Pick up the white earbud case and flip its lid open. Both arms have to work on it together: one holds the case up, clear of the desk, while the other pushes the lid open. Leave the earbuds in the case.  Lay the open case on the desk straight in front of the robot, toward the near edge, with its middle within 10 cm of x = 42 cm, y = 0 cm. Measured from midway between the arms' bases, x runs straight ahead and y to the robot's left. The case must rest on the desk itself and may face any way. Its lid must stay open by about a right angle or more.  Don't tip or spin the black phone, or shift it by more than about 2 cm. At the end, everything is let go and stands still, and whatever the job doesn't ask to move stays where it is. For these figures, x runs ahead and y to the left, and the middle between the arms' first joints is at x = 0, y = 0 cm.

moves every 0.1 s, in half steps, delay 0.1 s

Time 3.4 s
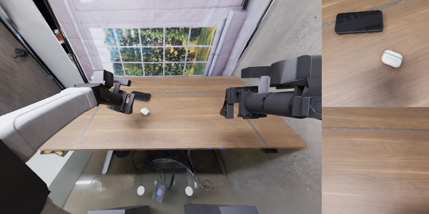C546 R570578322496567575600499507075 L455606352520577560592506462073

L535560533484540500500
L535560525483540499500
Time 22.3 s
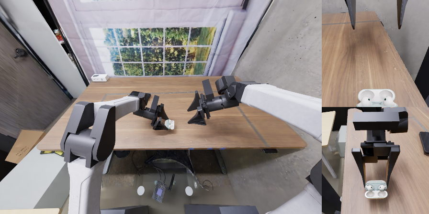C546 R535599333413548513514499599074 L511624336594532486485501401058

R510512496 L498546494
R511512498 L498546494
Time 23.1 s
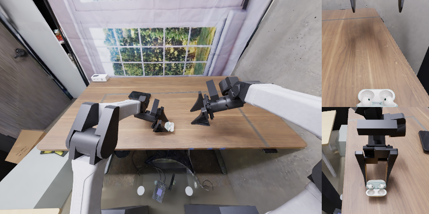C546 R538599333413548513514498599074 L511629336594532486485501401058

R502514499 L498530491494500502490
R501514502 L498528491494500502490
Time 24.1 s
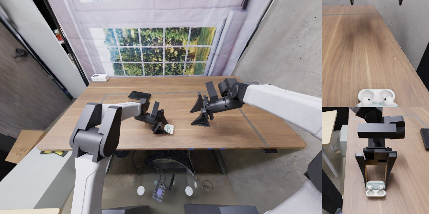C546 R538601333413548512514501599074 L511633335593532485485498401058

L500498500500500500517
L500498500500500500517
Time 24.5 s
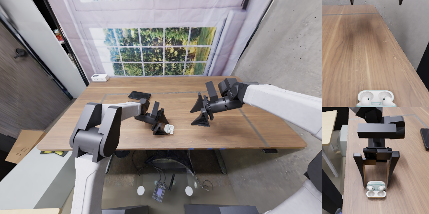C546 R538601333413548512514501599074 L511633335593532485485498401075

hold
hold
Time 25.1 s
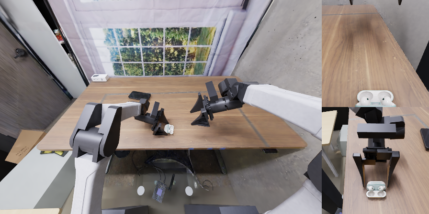C546 R538601333413548512514501599074 L511633334593532484484497401074

L451436514
L448434514
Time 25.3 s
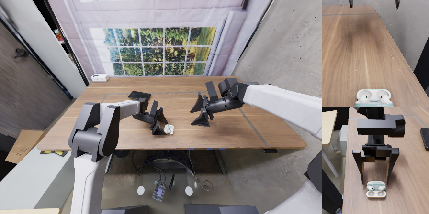C546 R538601333413548512514501599074 L506627337593533485485499401074

L450442504
L463456495
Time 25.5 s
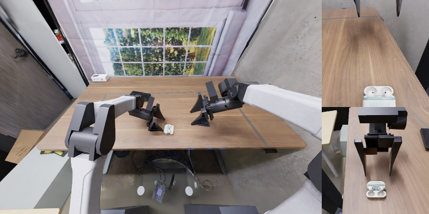C546 R538601333413548512514501599074 L502623338594533486485501401074

L472468490494502500500
L485484489494502500500
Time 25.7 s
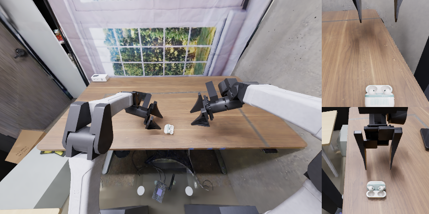C546 R538601333413548512514501599074 L501620338593533486485501401074

L491494492
L495500497
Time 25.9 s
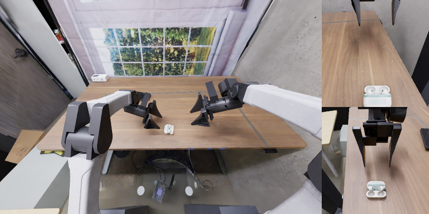C546 R538601333413548512514501599074 L500619337593532485484499401074

L496502501
L495502504
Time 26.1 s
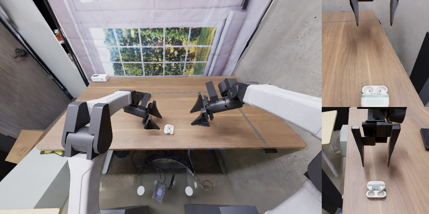C546 R538601333413548512514501599074 L500619336593532484484499401074

L497502505
L497500505
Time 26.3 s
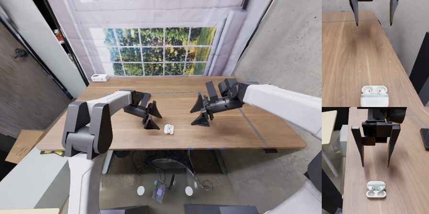C546 R538601333413548512514501599074 L500620337593532484484499401074

L497500505
hold
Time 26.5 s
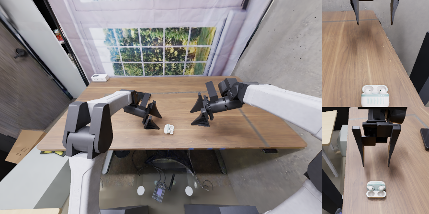C546 R538601333413548512514501599074 L500620337593532485484499401074

hold
hold
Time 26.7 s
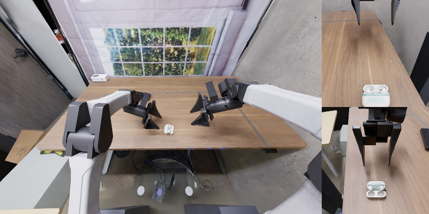C546 R538601333413548512514501599074 L500620337593532485484499401074

hold
hold
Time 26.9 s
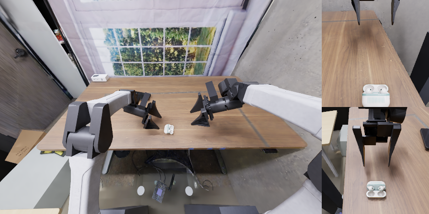C546 R538601333413548512514501599074 L500620337593532485484499401074

hold
hold
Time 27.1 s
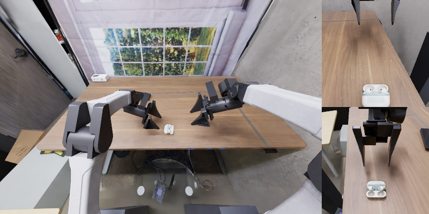C546 R538601333413548512514501599074 L500620337593532485484499401074

hold
hold
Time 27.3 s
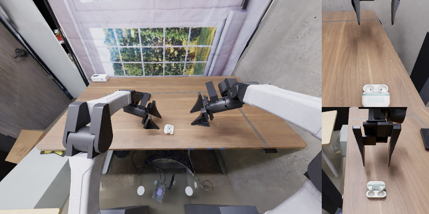C546 R538601333413548512514501599074 L500620337593532485484499401074

hold
hold
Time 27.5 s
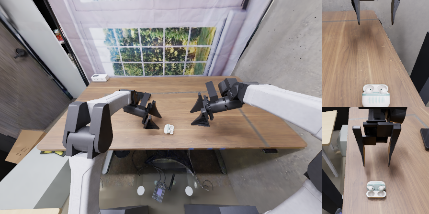C546 R538601333413548512514501599074 L500620337593532485484499401074

hold
hold
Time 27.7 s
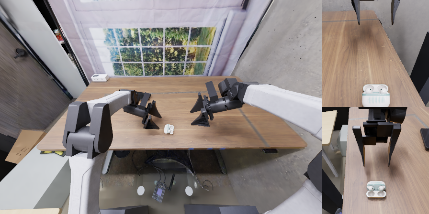C546 R538601333413548512514501599074 L500620337593532485484499401074

done
